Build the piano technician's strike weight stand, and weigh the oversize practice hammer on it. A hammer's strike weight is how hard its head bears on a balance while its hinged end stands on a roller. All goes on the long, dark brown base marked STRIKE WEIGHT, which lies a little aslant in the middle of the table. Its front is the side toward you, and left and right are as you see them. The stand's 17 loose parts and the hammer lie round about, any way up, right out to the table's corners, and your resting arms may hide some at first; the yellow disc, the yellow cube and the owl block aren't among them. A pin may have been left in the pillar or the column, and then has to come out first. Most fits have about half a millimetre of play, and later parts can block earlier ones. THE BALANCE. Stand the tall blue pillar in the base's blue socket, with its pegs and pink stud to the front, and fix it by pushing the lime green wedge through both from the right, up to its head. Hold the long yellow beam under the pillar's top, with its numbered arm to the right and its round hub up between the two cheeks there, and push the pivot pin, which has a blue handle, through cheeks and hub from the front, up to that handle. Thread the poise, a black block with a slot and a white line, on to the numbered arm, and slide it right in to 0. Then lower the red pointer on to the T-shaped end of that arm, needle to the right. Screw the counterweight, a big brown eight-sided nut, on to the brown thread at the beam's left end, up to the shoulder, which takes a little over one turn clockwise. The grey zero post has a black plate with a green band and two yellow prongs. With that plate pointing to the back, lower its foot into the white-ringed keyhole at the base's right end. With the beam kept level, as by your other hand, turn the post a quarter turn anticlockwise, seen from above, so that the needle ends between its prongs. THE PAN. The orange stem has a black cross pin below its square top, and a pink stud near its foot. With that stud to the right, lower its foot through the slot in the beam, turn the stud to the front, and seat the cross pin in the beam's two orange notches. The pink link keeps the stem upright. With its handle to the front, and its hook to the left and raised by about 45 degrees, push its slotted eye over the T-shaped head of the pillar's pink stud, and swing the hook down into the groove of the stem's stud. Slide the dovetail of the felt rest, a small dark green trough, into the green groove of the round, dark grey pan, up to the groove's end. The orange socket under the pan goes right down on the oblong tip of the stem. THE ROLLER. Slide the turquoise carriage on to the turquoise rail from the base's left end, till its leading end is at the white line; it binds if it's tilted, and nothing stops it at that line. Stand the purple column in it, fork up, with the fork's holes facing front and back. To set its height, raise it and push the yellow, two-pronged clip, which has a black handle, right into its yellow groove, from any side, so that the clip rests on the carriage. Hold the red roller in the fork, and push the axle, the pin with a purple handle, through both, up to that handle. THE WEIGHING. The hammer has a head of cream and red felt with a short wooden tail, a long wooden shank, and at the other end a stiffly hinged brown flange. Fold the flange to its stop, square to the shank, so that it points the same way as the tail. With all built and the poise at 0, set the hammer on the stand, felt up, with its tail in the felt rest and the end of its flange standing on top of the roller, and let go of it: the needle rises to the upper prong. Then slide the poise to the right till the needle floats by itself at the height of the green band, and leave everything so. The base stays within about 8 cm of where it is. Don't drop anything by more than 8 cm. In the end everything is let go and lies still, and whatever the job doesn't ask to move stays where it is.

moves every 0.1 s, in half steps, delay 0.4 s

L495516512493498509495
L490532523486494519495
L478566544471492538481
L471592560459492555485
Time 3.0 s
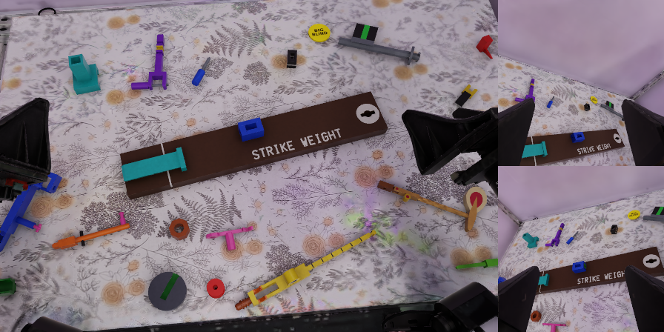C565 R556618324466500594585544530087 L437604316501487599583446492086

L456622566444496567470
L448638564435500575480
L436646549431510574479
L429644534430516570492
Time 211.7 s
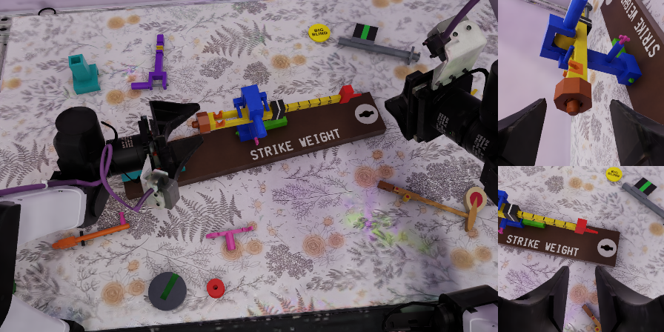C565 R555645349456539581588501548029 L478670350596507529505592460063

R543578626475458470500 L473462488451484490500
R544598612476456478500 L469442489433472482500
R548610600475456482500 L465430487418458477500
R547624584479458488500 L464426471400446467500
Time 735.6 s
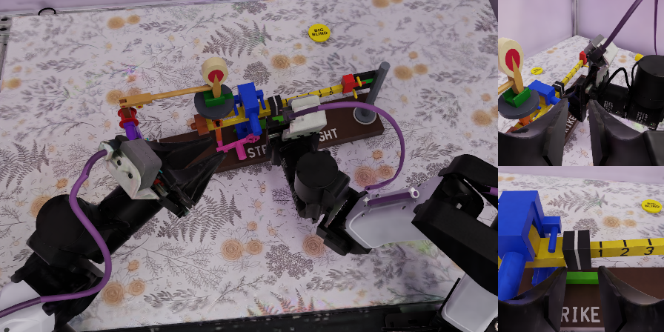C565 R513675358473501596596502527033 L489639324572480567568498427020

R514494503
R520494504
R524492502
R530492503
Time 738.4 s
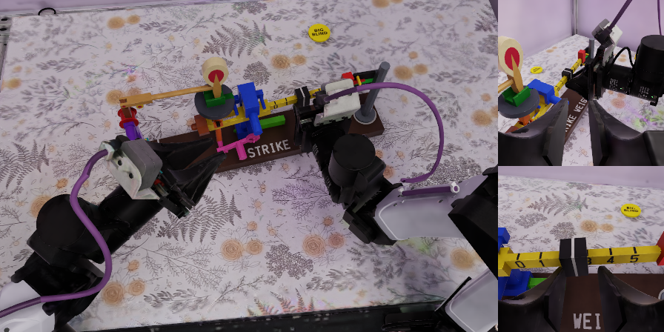C565 R525673363472502596596501528033 L489639324572481567568498427020

R498490482
R498492478
R502492476
R506494474
R508494481
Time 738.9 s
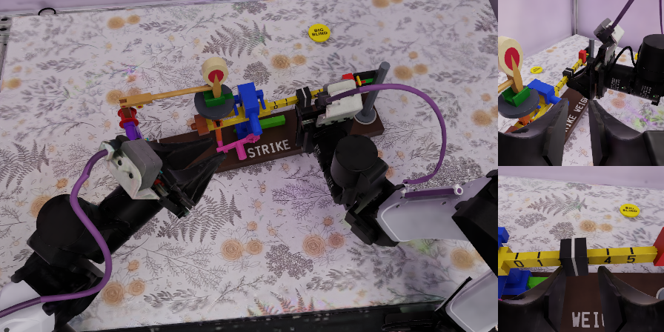C565 R526673362472502596596501528033 L489640324572481567568498427020

R507496487
R507494491
R507494491
R507494491
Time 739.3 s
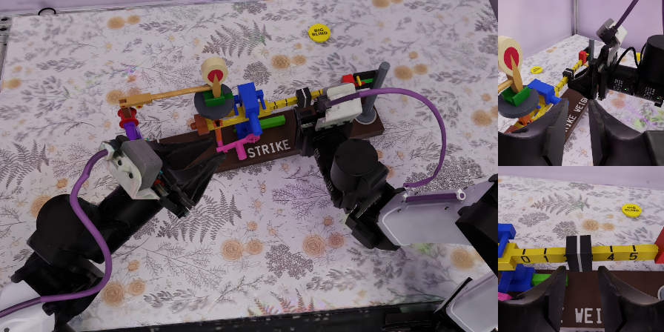C565 R525672360472502596596501528033 L489640324572481567568498427020

R507494491
R505496490
R503496494
hold
hold
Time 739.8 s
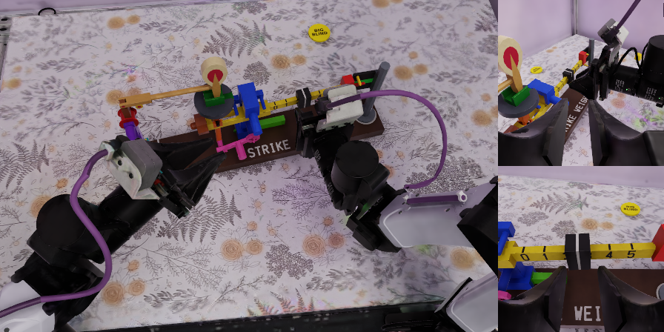C565 R526672360472502596596501528033 L489640324572481567568498427020

hold
hold
hold
hold
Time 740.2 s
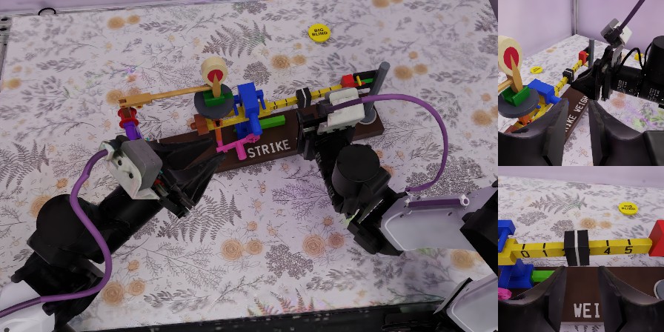C565 R526672359473501596596501527033 L489640324572481567568498427020

hold
R494504501
R488508503500496498500
R489508509
R493510513
R490512517
R486512517
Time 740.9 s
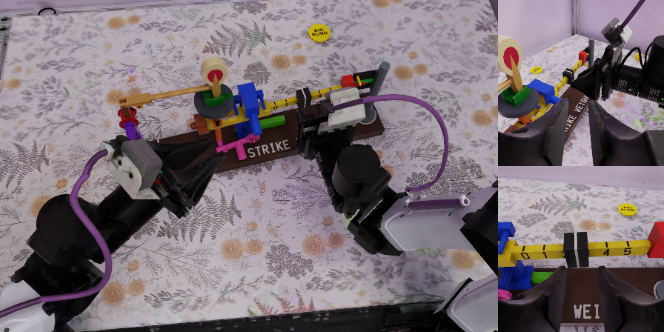C565 R526671359473500596596501527033 L489640324572481567568498427020

R486508517
R488504517
R488500517
R490500517
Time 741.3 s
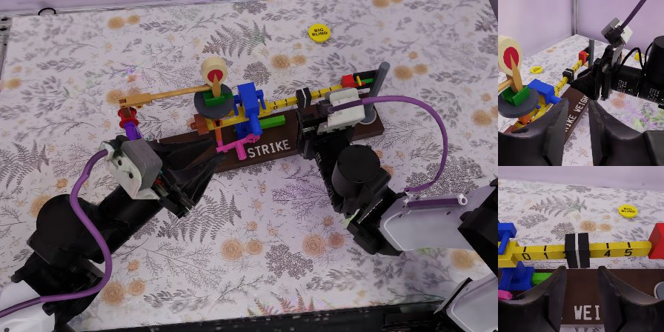C565 R526671359473500596596501527033 L489640324572481567568498427020

R492500517
R496500518
R499500516
R501500510
R499502510
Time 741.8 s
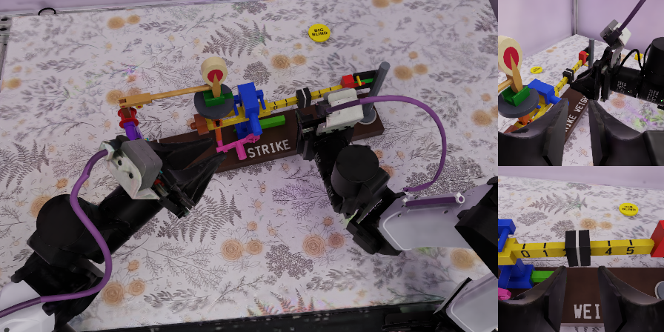C565 R526672359473501596596500527033 L489640324572481567568498427020

R501500508
R503500508
R503500508
R505500506
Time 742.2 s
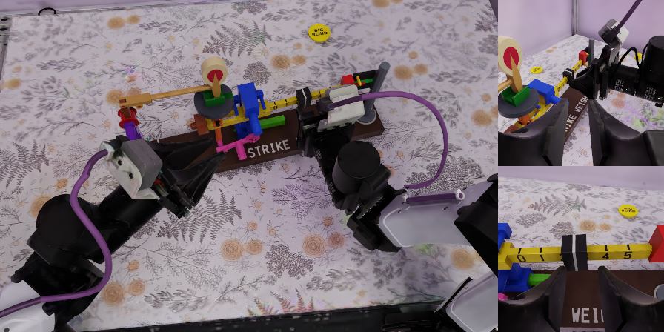C565 R526672361472500596596501528033 L489640324572481567568498427020

R505500506
R505500506
R508500505
R508500505
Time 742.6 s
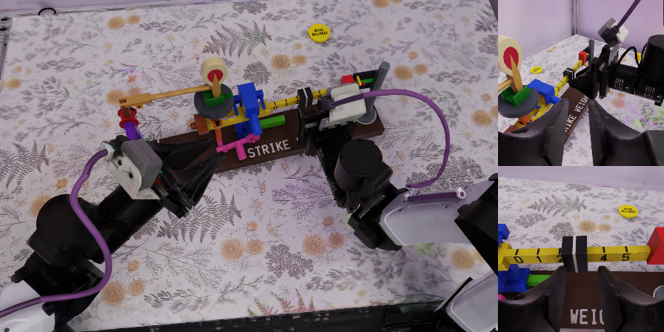C565 R527672361472500596596501528033 L489640324572481567568498427020

R508500503
R510500503
R510500503
R510500501
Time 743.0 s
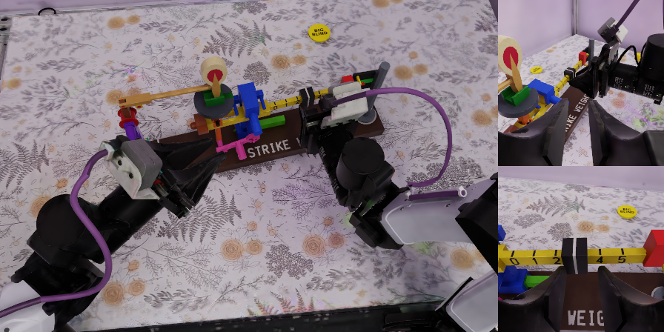C565 R528672362472501596596501528033 L489640324572481567568498427020

R508500501
R506500499
R506500499
R501500494
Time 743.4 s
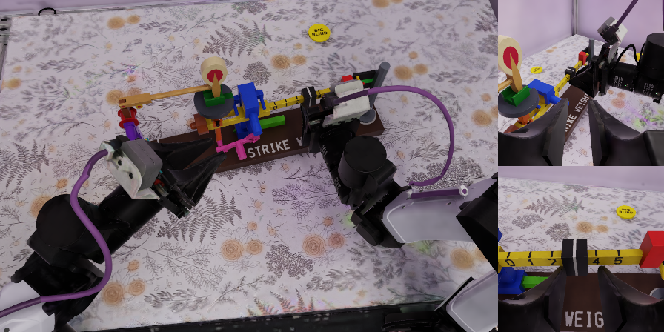C565 R528672362472501596596501528033 L489640324572481567568498427020

R495502492
R489504489
R489504483
R496504480
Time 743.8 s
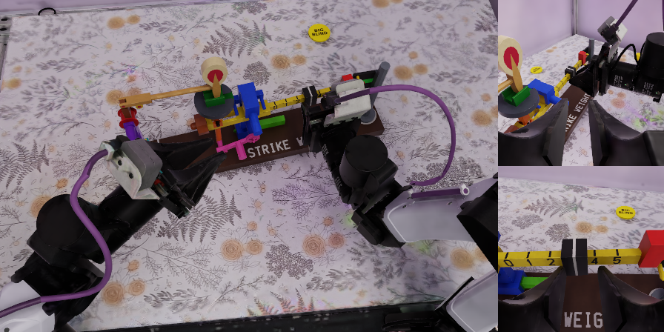C565 R529672363472500596596501528033 L489640324572481567568498427020

R500504480
R503502486
R503502492
R501504494
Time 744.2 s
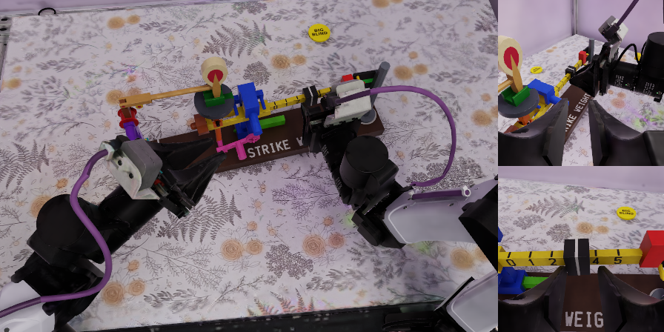C565 R528672362471500596596501529033 L489640324572481567568498427020

R501504494
R501504494
R501504494
hold
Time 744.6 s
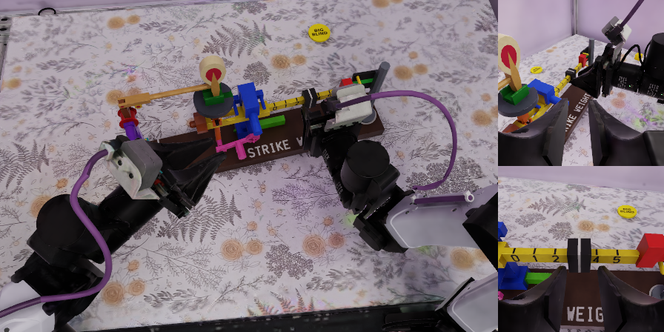C565 R528672360471500596596501529033 L489640324572481567568498427020

hold
hold
hold
hold
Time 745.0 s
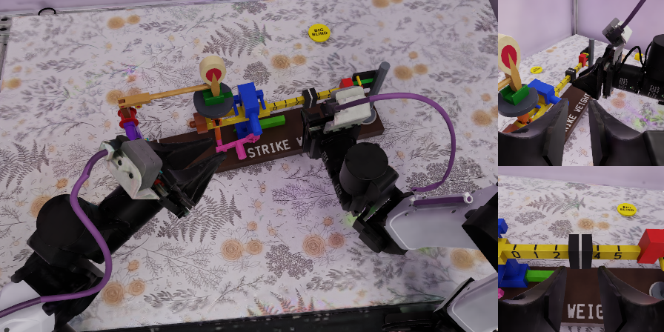C565 R528672360471501596596501529033 L489640324572481567568498427020

hold
R504500480
R509500461
R517494437
R524486430
R534474451498498500500
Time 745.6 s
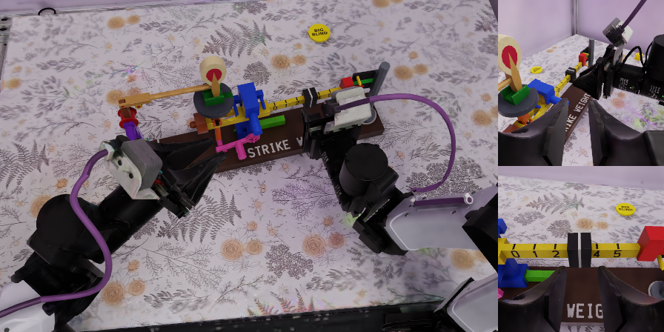C565 R529672359472501596596500528033 L489640324572481567568498427020

R544470476494496497500
R547472494493492493500
R544486500487488489500
R533500495483482485500
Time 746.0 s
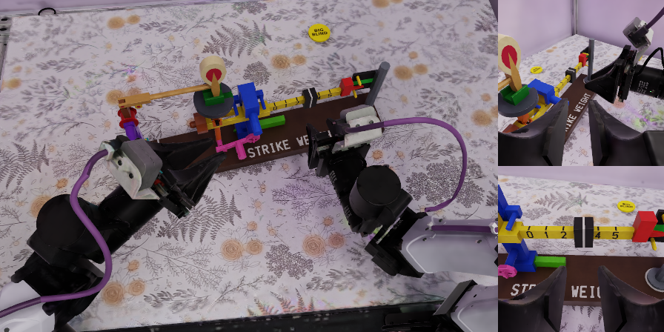C565 R530669350470498595595502530033 L489640324572481567568498427020

R525504490481478482500
R523498484483476485500
R522488480485476489500
R520480474487474491500
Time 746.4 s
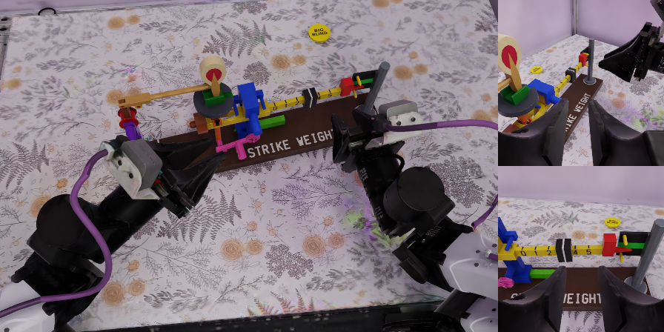C565 R540658348471492595596504529033 L489640324572481567568498427020

R521478468487474491500
R515486465487476491500
R507496466485478491500
R498506472485478491500
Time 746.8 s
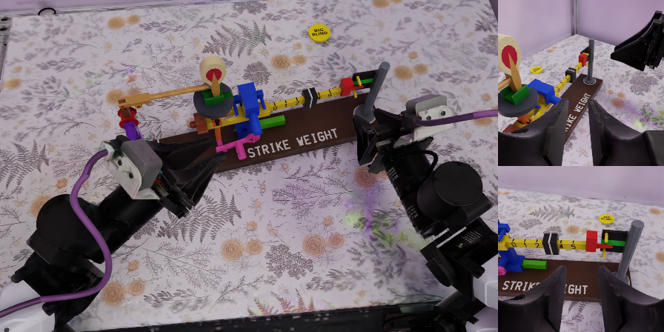C565 R547654346466496594594502534033 L489640324572481567568498427020

R498508478485482493500
R497506486486486495500
R495500486490488495500
R495494486492488497500
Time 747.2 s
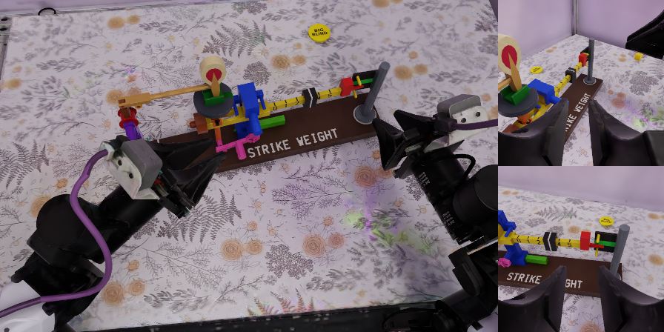C565 R552648341460496591592501540033 L489640324572481567568498427020

R499488486494490497500
R503486486496490498500
R501484490496492498500
R497486494496492498500
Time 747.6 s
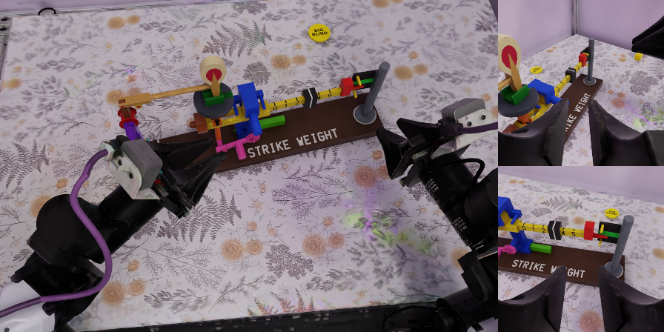C565 R553650338456501590590501544033 L489640324572481567568498427020

R492488497496492500500
R494494499496494500500
R496496502496496500500
R496494502
